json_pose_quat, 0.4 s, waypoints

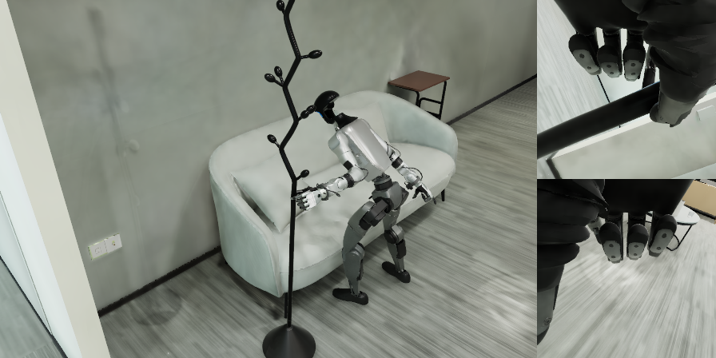R -364 -214 573, 17 -2 -99, 99 3 17, 91, tips -27 -51 133, -35 -166 122, -3 -86 83, 11 -90 81, 23 -97 75. L 17 538 907, 97 22 5, -22 97 -2, 18, tips 4 83 133, 6 117 135, 9 90 84, 21 93 81, 32 98 73. Camera -759 1975 1915, 46 -74 -49, -86 -51 -3
{"right": {"position": [-0.364, -0.214, 0.573], "rotation": [0.069, 0.693, 0.716, 0.051], "gripper": 0.091, "thumb": [-0.027, -0.051, 0.133], "index": [-0.035, -0.166, 0.122], "middle": [-0.003, -0.086, 0.083], "ring": [0.011, -0.090, 0.081], "little": [0.023, -0.097, 0.075]}, "left": {"position": [0.017, 0.538, 0.907], "rotation": [0.721, -0.084, 0.683, 0.074], "gripper": 0.018, "thumb": [0.004, 0.083, 0.133], "index": [0.006, 0.117, 0.135], "middle": [0.009, 0.090, 0.084], "ring": [0.021, 0.093, 0.081], "little": [0.032, 0.098, 0.073]}}

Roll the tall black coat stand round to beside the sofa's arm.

{"right": {"position": [-0.365, -0.214, 0.574]}, "left": {"position": [0.026, 0.536, 0.913], "rotation": [0.711, -0.059, 0.696, 0.080], "gripper": 0.000}}
